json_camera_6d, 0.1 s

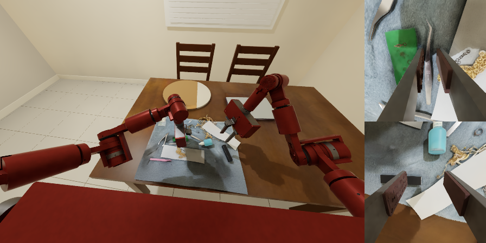R 217 73 627, -25 68 69, -23 -73 64, 48. L 3 119 689, 11 65 75, 7 75 -66, 16. Base. Head 6 49. Camera 616, 0 -66 -75
{"right": {"position": [0.217, 0.073, 0.627], "rotation": [-0.940, -0.005, -0.340, -0.228, -0.734, 0.640], "gripper": 0.048}, "left": {"position": [0.003, 0.119, 0.689], "rotation": [0.992, -0.126, -0.030, 0.075, 0.747, -0.660], "gripper": 0.016}, "base": [0.000, 0.000, 0.000], "head": [0.099, 0.850]}

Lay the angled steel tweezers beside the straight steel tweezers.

{"right": {"position": [0.217, 0.073, 0.627], "rotation": [-0.940, -0.005, -0.340, -0.227, -0.733, 0.641], "gripper": 0.048}, "left": {"position": [0.003, 0.119, 0.689], "rotation": [0.992, -0.126, -0.028, 0.076, 0.746, -0.661], "gripper": 0.012}, "base": [0.000, 0.000, -0.001], "head": [0.099, 0.849]}
